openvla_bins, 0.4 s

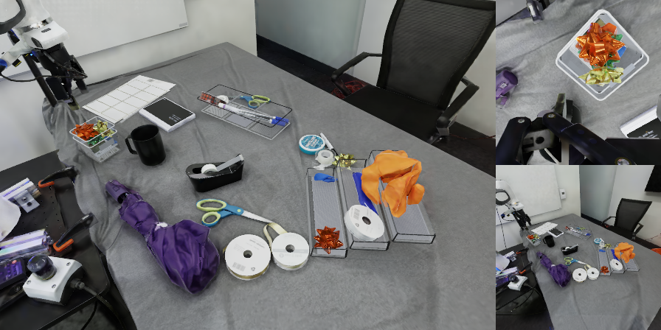R -471 -182 861, 17 72 67, -10 -67 74, 88. Camera 614, -6 -73 -68

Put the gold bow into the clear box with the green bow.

128 128 128 128 128 128 254
